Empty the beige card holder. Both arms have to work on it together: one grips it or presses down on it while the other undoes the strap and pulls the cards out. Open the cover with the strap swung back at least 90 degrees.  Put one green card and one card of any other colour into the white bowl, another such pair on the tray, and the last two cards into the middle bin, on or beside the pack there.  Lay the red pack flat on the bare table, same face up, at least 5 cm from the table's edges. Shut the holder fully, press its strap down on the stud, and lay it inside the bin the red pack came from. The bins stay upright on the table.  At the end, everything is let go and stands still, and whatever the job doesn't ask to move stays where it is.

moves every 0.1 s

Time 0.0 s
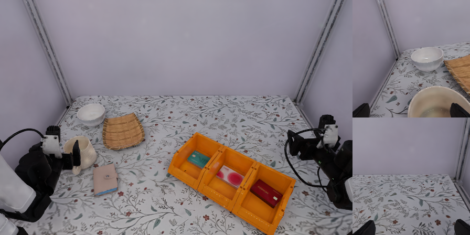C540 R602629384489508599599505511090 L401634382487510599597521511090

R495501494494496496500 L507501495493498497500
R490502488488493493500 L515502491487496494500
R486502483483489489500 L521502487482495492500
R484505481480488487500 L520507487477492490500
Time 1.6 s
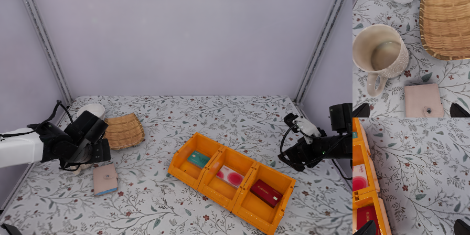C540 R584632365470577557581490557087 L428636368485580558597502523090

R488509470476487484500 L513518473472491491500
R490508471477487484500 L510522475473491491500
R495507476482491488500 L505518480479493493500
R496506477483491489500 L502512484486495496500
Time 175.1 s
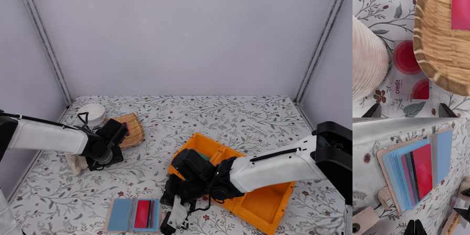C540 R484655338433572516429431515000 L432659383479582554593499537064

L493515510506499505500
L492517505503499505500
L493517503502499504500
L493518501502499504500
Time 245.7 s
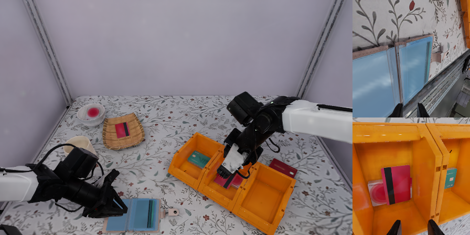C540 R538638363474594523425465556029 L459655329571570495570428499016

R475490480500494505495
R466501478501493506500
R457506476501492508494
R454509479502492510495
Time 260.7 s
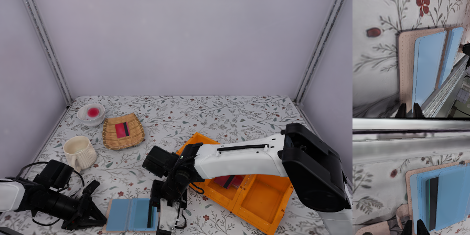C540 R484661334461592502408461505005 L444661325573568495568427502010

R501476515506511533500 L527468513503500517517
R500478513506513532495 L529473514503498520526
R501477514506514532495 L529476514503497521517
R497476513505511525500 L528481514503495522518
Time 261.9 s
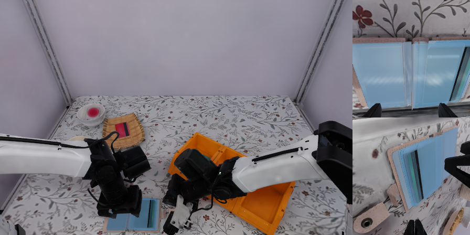C540 R486655338433572517429431515000 L460657328509600496600491499065

R501500499 L521487504502499502508
R501502499 L526487504502500503505
R501503499 L529488503502500502500
R501502499 L527489502502500503500
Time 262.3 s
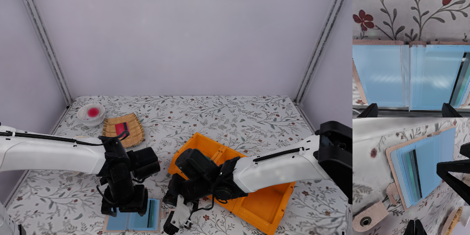C540 R486655338432572517430430515000 L463657328499600496600501499071

R501502499 L523489502
R501502499 L520489502502500497500
R501502499 L518488501502500495500
R501502499 L519488501502500493500
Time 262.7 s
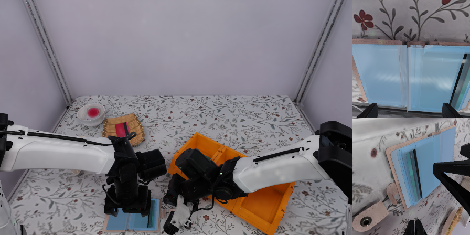C540 R486655338432572517430430515000 L463657328493600496600507499071

R501502499 L520488502502500492500
L521488502502500492500
L520489502502500492500
L516492501501500494500
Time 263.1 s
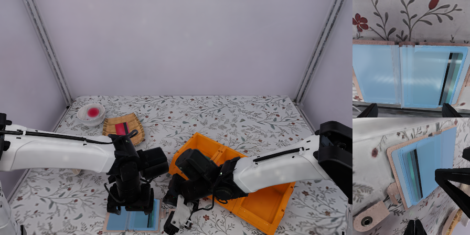C540 R486655338433572517430430515000 L466656329496600498600504500071

L510495500500500495500
L506497501500500496500
L504498500
L503498500
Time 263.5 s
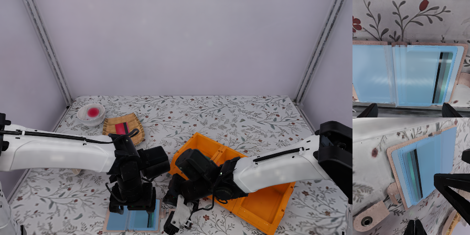C540 R486655338433572517430430515000 L468655329499600498600501500071

L502498499
hold
hold
hold
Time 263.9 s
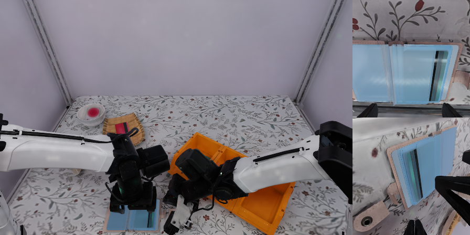C540 R486655338433572517430431515000 L468654329500600498600500500071

L498501500
L498501500
L498501500
hold
L499501499
L498501499
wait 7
L500507501500501501500
L500513502500502501500
L500517503
L501516503
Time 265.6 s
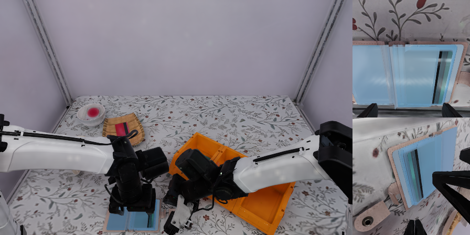C540 R487655338433572517430431515000 L468656329500600498600500498071

L502516503
L502517503500501501500
L500518503
L500517503
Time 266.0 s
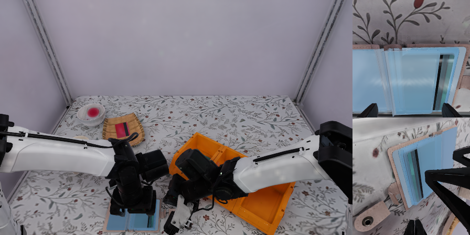C540 R487655338433572517430431515000 L468659329501600499600499497071

L500516503
L501516503
L499515503
L499513502
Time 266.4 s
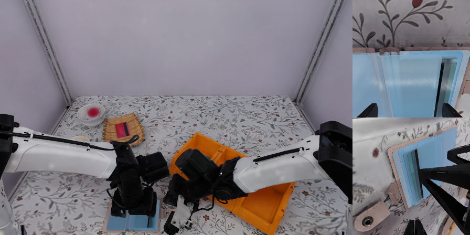C540 R487655338433572517430431515000 L468661329501600499600499496071

L499511502
L499509502
L499509502
L498509502
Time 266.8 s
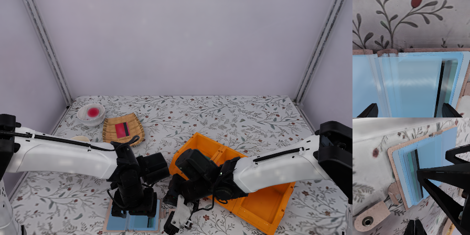C540 R487655338433572517430431515000 L468662329501600499600499496071

L498508502
L499504502
L499504502
L499504502
L499504502
L499504501
L499504501
L499503501499500501495
L499501501499500501495
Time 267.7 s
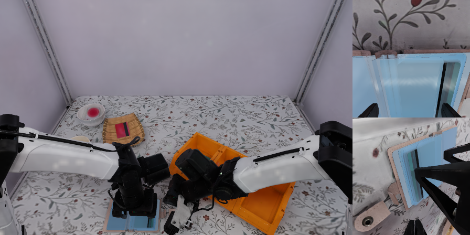C540 R487655338433572517430431515000 L469662329501600498600499496068

L499501501499500501495
L498500501500500502495
L498500501500500502495
L497500501500499502495
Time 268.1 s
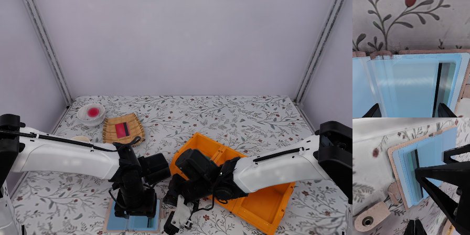C540 R487655338433572517430431515000 L469662329502600498600498496062

L496500501500499502495
L495500501
L495500500
L495500500
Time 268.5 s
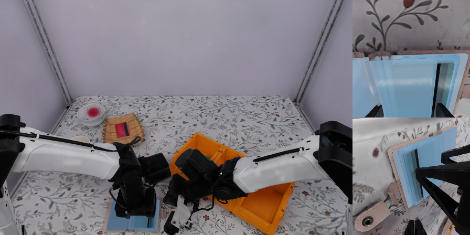C540 R487655338433572517430431515000 L470662329502600498600498496058

L495500500
L495500500
L495500500500499502495
L495500500500500502495
L495500500500500502495
L495500500499500502495
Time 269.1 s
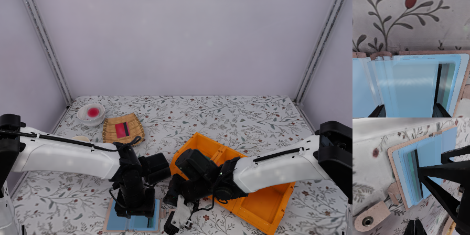C540 R487655338433572517430431515000 L469662329501600498600498496052

L496500500499500502495
L497501499500500501495
L497501499
L497501499
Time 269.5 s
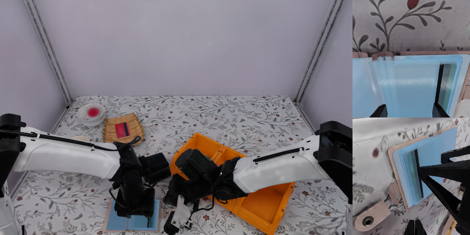C540 R487655338433572517430431515000 L469662329501600498600499496050

L497501499500500501509
L498501499
L498501499
L498501499
L498500499
L498501499
L498501499
L498501499
L498500499
L498500499
L498501499
L498501499
L498499499500500495500
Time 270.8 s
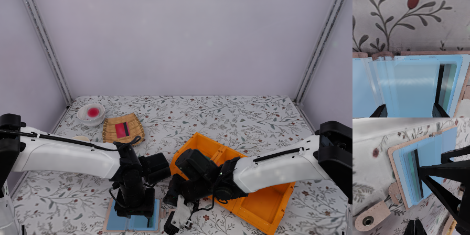C540 R487655338433572517429431515000 L469662329501600498600499496050

L498497499499500489500
L499495499499500483500
L503493500498500478500
L510491500499502475500
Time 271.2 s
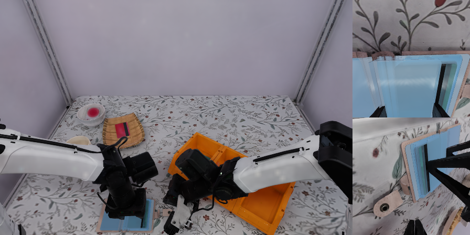C540 R487655338433572517429431515000 L464663329510599498599490499050

L516489501499503472500
L520487501500503470500
L523484503500503468500
L524483503500504468500
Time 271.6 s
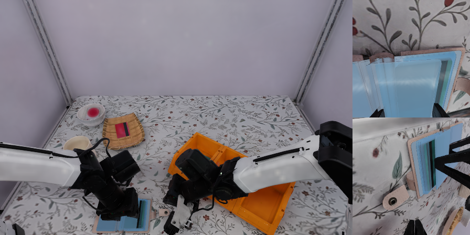C540 R487655338433572517429431515000 L462662329528596498596472500050

L523483503500504468500
L523483503500504468500
L522483503501504467500
R490503502 L522483503501504467500
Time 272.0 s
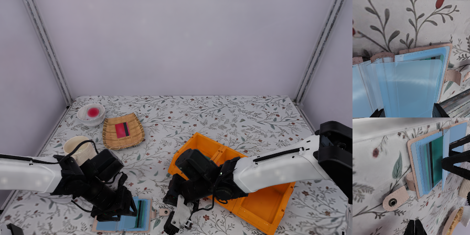C540 R487655338433572517429431515000 L461661329548588497588452501050

R480506503 L521483503501504467500
R471508505 L520482502502505468500
R465506506 L519483501501505469500
R473501504 L519484501502505474500
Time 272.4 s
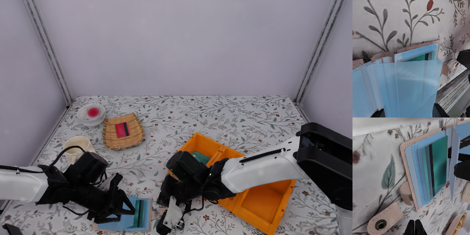C540 R480659340434573517429432514000 L461660329566575497575434503050

R476498503 L519483502503505475500
R479497503 L518482502504505476500
R477497503 L517483502504505477500
R482497502 L517483502504505481500
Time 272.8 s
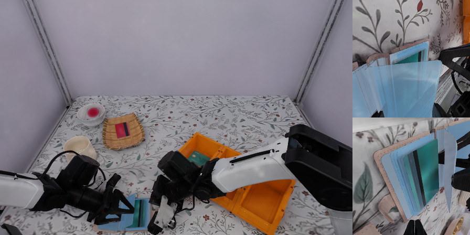C540 R475659340433572516429431514000 L461659329576565498565424503049

R485498501 L516484502503505485500
R487498501 L515485501503505489500
R485497502 L515485501504505490500
R484497501 L514485501504505491500
